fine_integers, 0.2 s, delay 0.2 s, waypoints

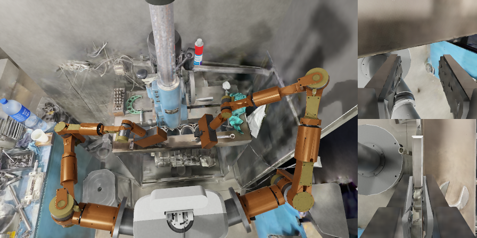R 338 -127 83, -1 38 -93, 100 0 -1, 5. L 345 71 45, -6 -49 -87, -1 -87 49, 24. Camera -84 -1 1084, 49 -3 -87, -8 -100 -1
33825,-12677,8326,-20097,-20026,-3869,458,34541,7122,4485,26229,-306,-776,2365

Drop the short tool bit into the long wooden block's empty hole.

33868,-12668,8333,-20168,-20034,-3777,0,34001,-4522,6910,21628,-232,-235,2424
